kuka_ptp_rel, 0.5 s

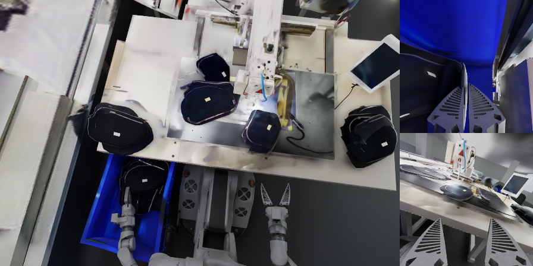R joints -167 -45 24 -166 25 -21 -34, 373 -258 502, 94 1 -34, 13 -94 33, 119. L joints 129 3 -44 -82 -103 32 -20, 231 586 194, 88 29 -38, 36 12 92, 8. Camera 289 110 1719, 24 5 -97, 15 -99 -1

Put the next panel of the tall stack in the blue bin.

R: GRIP(119.0)
L: PTP_REL {A1 0.53, A2 -0.23, A3 -0.26, A4 -1.02, A5 -0.62, A6 0.36, A7 1.69}
L: GRIP(58.6)
